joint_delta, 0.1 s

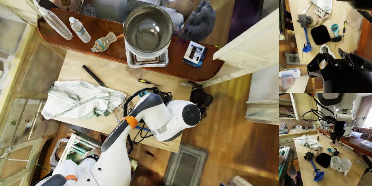R joints -27 10 -1 -105 8 114 49, 549 -255 246, 4 11 -99, 98 17 6, 48. Camera 486 -137 989, 10 5 -99, 42 -91 0

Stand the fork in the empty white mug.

R451584467621529424485501
